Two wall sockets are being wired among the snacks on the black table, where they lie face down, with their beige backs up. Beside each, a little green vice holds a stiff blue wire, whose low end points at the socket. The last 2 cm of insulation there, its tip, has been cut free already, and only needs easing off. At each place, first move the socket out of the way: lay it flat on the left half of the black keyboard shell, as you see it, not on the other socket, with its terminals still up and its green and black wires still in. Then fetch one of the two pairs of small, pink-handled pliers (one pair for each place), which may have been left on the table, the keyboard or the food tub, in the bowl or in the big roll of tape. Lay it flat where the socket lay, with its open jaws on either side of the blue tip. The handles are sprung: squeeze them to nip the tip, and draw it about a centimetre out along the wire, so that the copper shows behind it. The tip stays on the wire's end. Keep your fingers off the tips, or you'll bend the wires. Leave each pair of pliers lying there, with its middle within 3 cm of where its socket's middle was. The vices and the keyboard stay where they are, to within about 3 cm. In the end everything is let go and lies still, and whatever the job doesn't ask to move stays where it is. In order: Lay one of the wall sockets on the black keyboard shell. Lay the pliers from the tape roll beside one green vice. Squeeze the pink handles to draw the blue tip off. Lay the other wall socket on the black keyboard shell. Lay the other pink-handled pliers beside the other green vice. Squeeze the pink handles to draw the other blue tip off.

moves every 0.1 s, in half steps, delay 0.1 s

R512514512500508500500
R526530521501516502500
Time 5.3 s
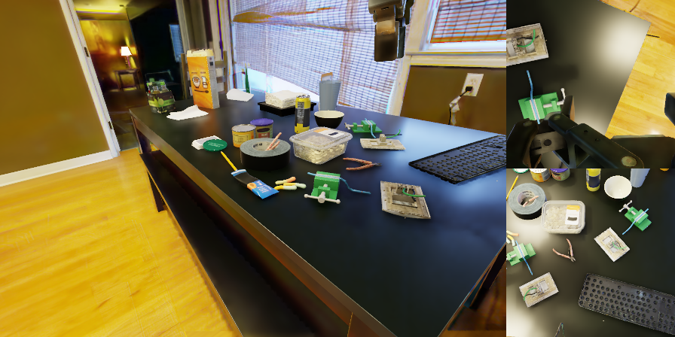C527 R543508332508599491446497416087e636398286

R547558544504540503500
R567580561506560504500
R580592571506578504500
R585596572509588505500
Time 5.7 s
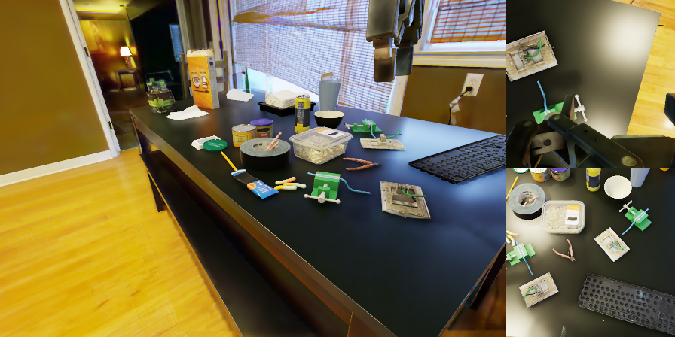C527 R549516338506599491431498428087e636398286

R584594569509596505478
R579592564509598505478
R574592562508600503480
R572594563507600501490
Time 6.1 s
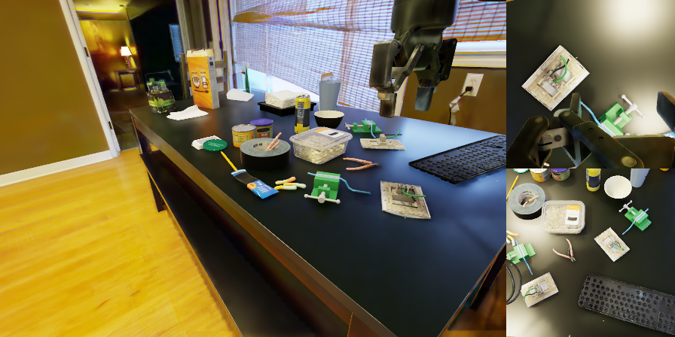C527 R562530349501600494406499466071e633398286

R573602565508600498500
R576612566508600498500
R569624560505586497500
R563632554503570496500
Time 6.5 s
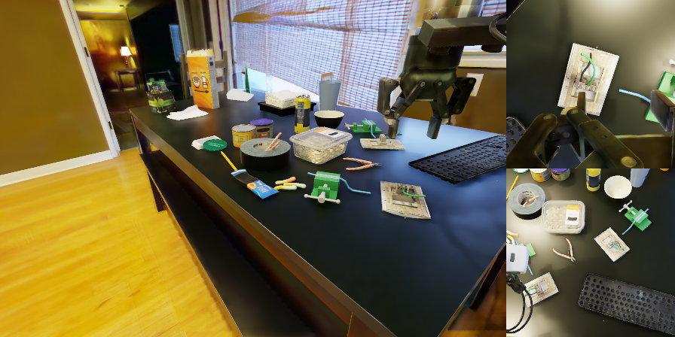C527 R573544359498600499401498516065e625397295

R541622536500544496500
R518610520499524498500
R500576509498512501500
R490544507496508502500
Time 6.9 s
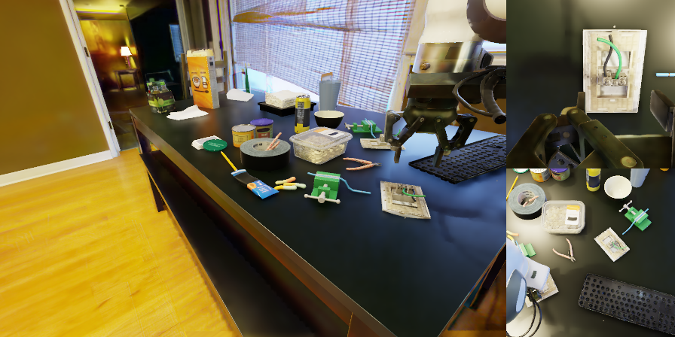C527 R581560363501600501407500537065e616399314

R492520511498506501500
R493506514
R497500512
R501500511
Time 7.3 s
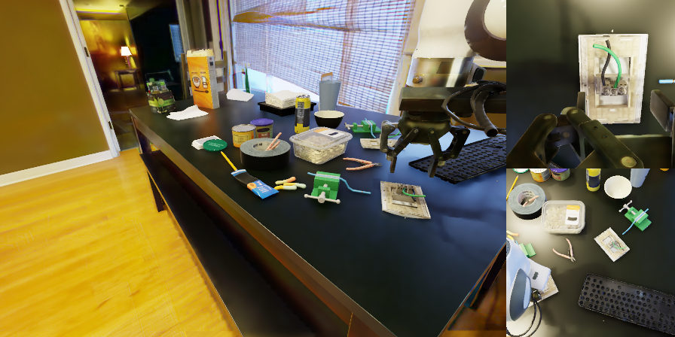C527 R580564363500600500408500539065e614401321

R502502508
R503502505
hold
hold
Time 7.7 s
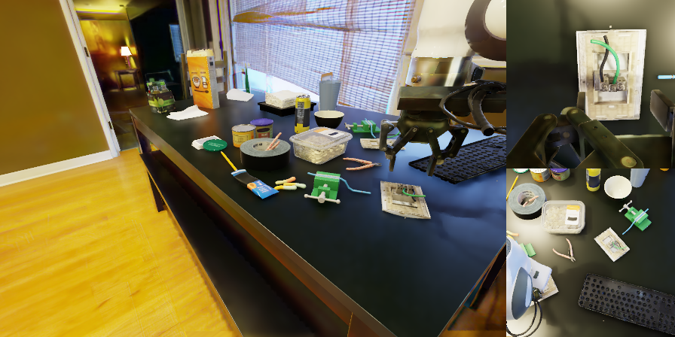C527 R580564364500600500408500540065e614401322

hold
hold
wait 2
R499522498
R499540498500498500500
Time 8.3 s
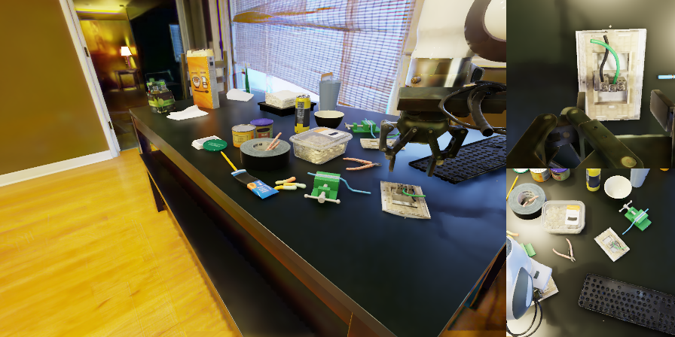C527 R580564365500600500408500540065e614402323

R498552496
R494546496
R491542495
R488536499
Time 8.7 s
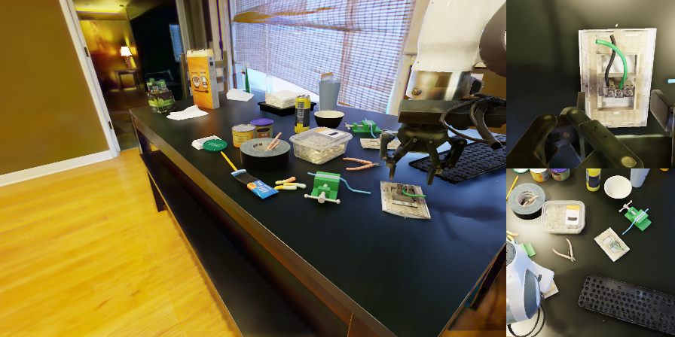C527 R581570364500600500408500539065e611405329

R491530500
R493528499
R494524501
R494522501
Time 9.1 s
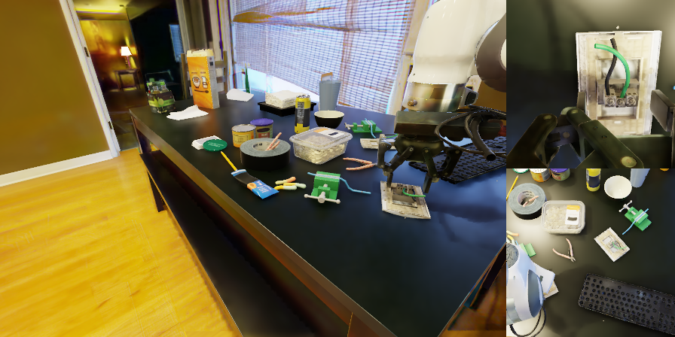C527 R580575364500600500408500539065e607408334

R494522501
R494520501
R493514499
R493508499
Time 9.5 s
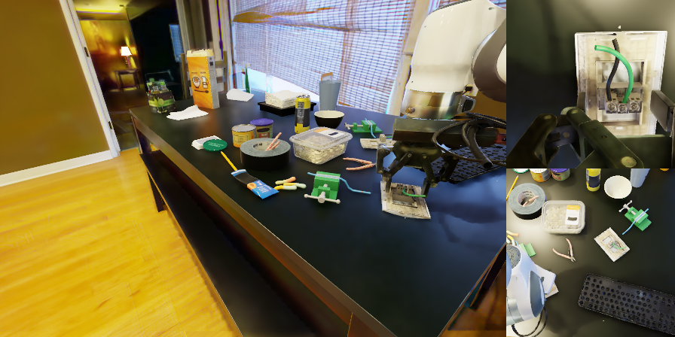C527 R580578364500600500408500539065e604410337

R493502499
R496498500
R496496500
R496496500
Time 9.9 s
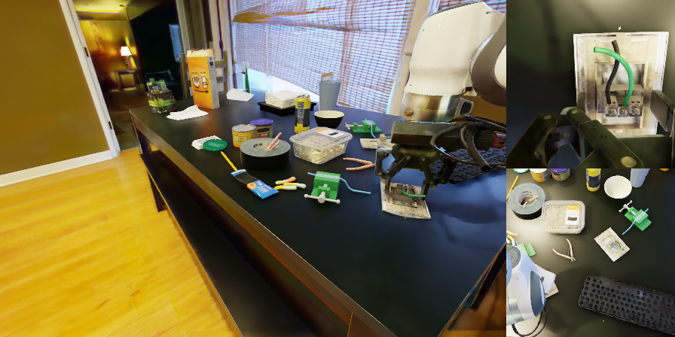C527 R580579364500600500408500539065e603411338

R497498499
hold
hold
hold
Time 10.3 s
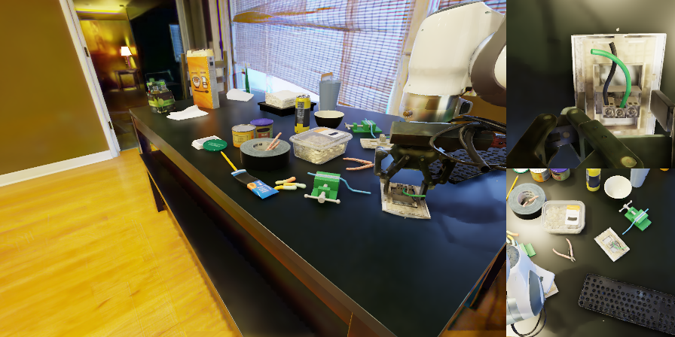C527 R580578364500600500408500539065e603411337

hold
R500498500500498500460
R500498500500498500460
R500498500500498500460
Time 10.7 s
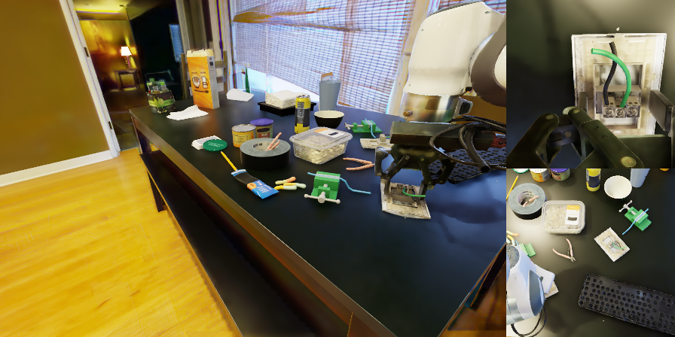C527 R580578364500600500408500539058e603411337

R500498500500498500460
R500498500500498500460
R500498500500498500460
R500498500500498500460
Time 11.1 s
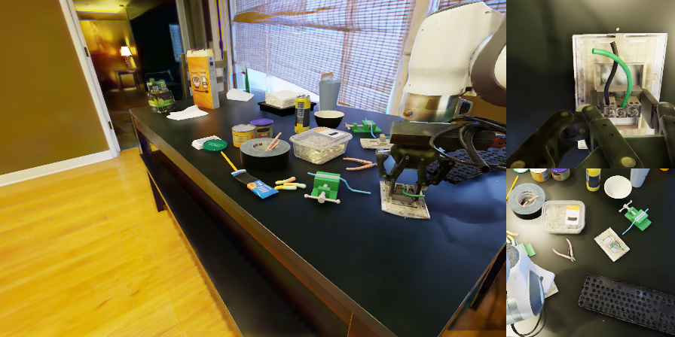C527 R580578364500600500408500539043e603411337

R500498500500498500460
hold
hold
hold
hold
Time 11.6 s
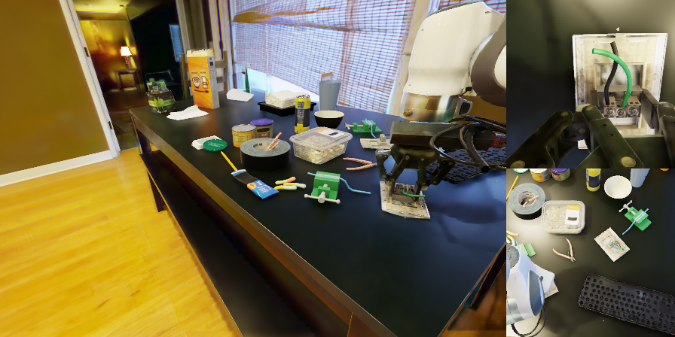C527 R580578364500600500408500538043e603411337

hold
hold
R502474499
R502452499
